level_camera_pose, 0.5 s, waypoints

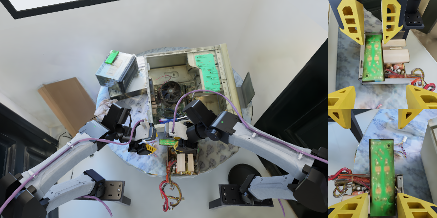R 40 682 262, -60 80 1, 4 1 100, 26. L -46 669 256, 84 54 -6, -6 -1 -100, 48. Camera 861, -1 85 52, 100 1 0
R510670315440580501504501600026 L489667314584554494494499400048

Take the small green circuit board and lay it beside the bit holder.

R510670315440580501504501600021 L495669316584555499499499400047
